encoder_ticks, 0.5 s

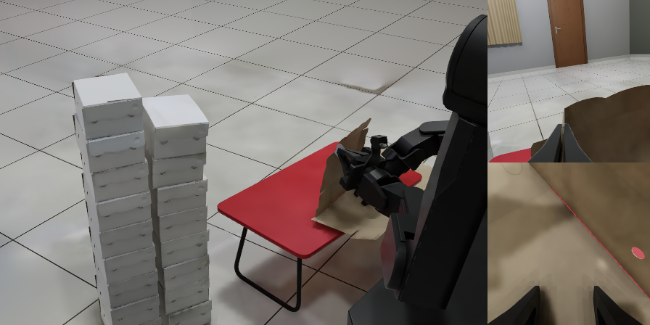R joints -10 23 23 -72 -9 42 21, 392 -136 15, 39 61 -69, 85 -53 1, 41. L joints 7 -8 -59 85 8 42 16, 394 -26 188, 94 -29 19, -27 -95 -12, 2. Camera -272 1057 871, 58 -65 -49, -75 -66 -1
1940,2307,2306,1224,1942,2531,2290,41,2123,1951,1382,3017,2139,2524,2232,2

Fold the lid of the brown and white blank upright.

1942,2305,2307,1228,1936,2537,2300,40,2123,1945,1383,3012,2134,2528,2234,0
